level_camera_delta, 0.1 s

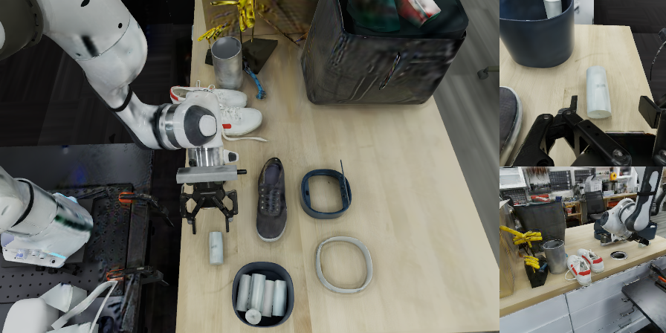R -106 800 224, 5 56 -83, -100 -2 -7, 78. Camera 845, -1 89 46, 100 1 0

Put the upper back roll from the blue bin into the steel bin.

R507525501487500499499
